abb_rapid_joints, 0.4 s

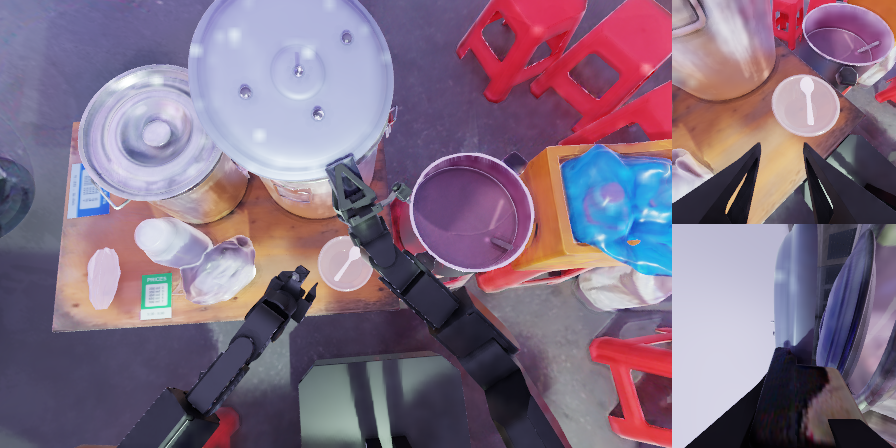R joints -48 -6 41 -74 -111 0 -20, 611 112 409, 83 37 41, 37 20 -91, 28. L joints 35 -54 -53 106 59 2 -42, 448 204 142, 53 -46 -71, -65 -76 0, 48. Camera 358 131 1068, 23 -1 -97, -8 -100 -1
T_ROB_R: MoveAbsJ [-47.7,-6.0,41.1,-74.2,-110.9,-0.1,-19.8], vmax, fine, tool0;
T_ROB_R: g_MoveTo 28.5;
T_ROB_L: MoveAbsJ [34.7,-53.9,-53.2,105.7,59.1,2.0,-42.2], vmax, fine, tool0;
T_ROB_L: g_MoveTo 48.0;

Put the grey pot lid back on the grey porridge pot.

T_ROB_R: MoveAbsJ [-50.2,-5.8,42.7,-70.6,-108.6,12.5,-19.9], vmax, fine, tool0;
T_ROB_R: g_MoveTo 0.0;
T_ROB_L: g_MoveTo 48.1;
